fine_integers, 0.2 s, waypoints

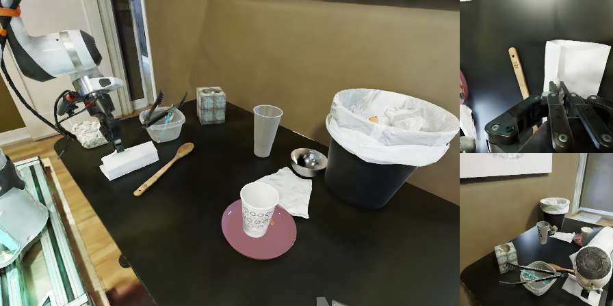R 278 197 75, 4 -55 -83, -10 83 -55, 9. Camera 120 -491 501, 56 61 -56, 76 -64 5
27839,19672,7517,-1694,29935,-9053,874

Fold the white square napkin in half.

28382,23040,5727,-1196,29884,-8808,14
